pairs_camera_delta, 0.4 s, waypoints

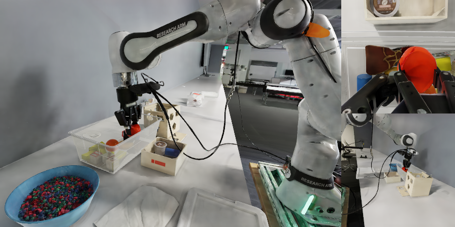R -148 65 642, 8 97 23, -38 24 -89, 38. Camera 362, 8 -95 -29

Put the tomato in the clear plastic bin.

position x=-16 y=+40 z=+11 rotation rx=+0.2 ry=+0.1 rz=+1.2 grip=-38
